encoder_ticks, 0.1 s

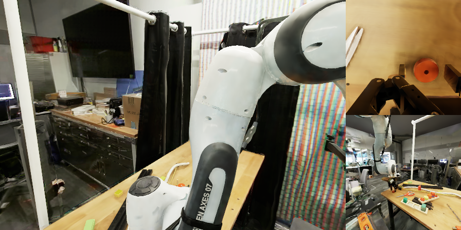R joints 27 33 7 -131 -15 164 32, 414 301 24, -1 0 -100, -25 97 0, 55. Camera 136 468 606, 71 -65 -25, -68 -74 -1
2351,2428,2130,557,1882,3916,2410,55

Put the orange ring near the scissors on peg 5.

2362,2451,2121,575,1880,3926,2416,55
